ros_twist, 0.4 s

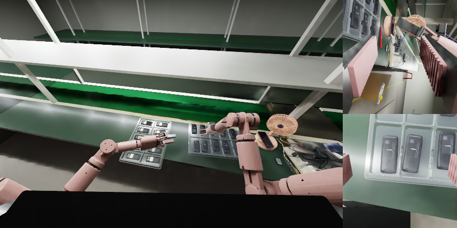R 511 -232 245, 41 1 -91, 0 -100 -1, 81. L 441 1 302, 35 -91 -25, 9 -23 97, 40. Base. Camera 63 -2 893, 70 2 -71, 2 -100 -1

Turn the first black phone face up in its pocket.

right_twist: {linear: {x: 0.001, y: 0.000, z: -0.068}, angular: {x: 0.00, y: 0.00, z: 0.00}}
right_gripper: {position: 0.081}
left_twist: {linear: {x: 0.000, y: 0.001, z: -0.070}, angular: {x: 0.00, y: 0.00, z: 0.00}}
left_gripper: {position: 0.040}
cmd_vel: {linear: {x: 0.000, y: 0.000}, angular: {z: 0.000}}
